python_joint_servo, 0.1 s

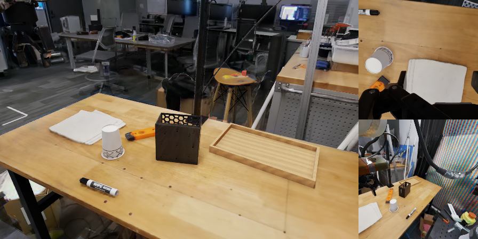R joints 8 4 26 -124 -7 126 29, 453 287 286, 1 -7 -100, -14 99 -7, 87. Camera 64 -370 466, 79 41 -46, 47 -88 2
arm.servo_j([0.135, 0.074, 0.457, -2.169, -0.118, 2.196, 0.513])
arm.gripper.move(0.087)

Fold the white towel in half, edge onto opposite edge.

arm.servo_j([0.164, 0.207, 0.453, -2.063, -0.211, 2.245, 0.602])
arm.gripper.move(0.088)
